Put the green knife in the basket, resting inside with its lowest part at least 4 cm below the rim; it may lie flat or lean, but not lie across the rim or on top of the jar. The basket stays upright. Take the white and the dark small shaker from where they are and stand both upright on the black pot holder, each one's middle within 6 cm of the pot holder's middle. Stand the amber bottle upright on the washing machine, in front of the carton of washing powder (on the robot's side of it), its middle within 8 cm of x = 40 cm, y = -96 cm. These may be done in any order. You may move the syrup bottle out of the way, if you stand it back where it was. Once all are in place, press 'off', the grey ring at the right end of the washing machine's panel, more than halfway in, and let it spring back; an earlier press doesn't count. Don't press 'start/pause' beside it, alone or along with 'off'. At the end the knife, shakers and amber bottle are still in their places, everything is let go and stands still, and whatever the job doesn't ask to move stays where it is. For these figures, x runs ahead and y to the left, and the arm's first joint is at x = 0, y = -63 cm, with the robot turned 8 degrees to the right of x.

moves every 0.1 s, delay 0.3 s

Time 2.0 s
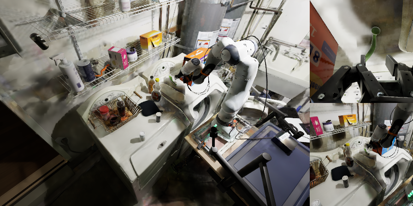C547 R560731545473584546414500450038e623603452

R496502507
R498498505
R498497503
R498498502
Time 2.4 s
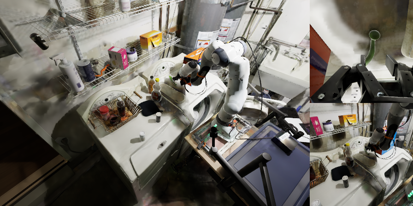C547 R557735547472584546414500449038e616607456

R498499502
hold
hold
hold
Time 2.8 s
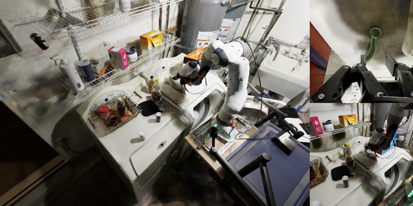C547 R557734548472584547414500449038e616607456

R499504501
R499506502
R498508502
R498508503
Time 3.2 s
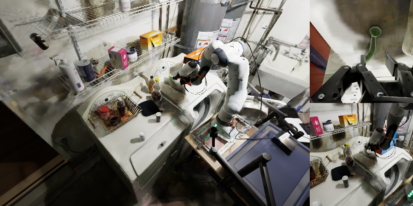C547 R557734548472584547414500449038e615607456

R497509503
R497509504
R497509505
R497509506
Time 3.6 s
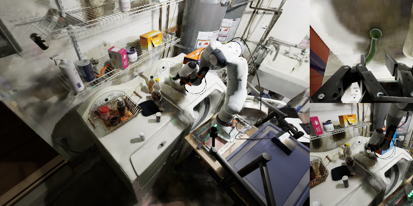C547 R557737549472584547414500449038e613609457

R498507505
R498507505
R498508504
R498509504
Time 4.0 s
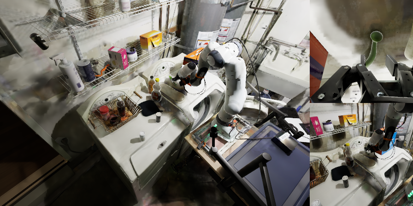C547 R556739550472584547415500448038e611611458

R498510504
R498509504
R498508503
R499507503
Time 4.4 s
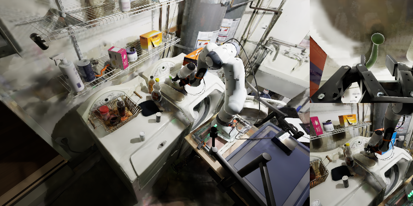C547 R555741550472584547414500448038e609612459

R499506502
R500506502
R500506502
R501506502
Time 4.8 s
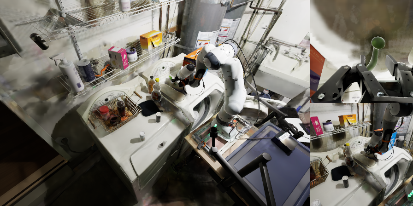C547 R555744550472584547414500448038e606614460

R500500500
R500500500
hold
hold
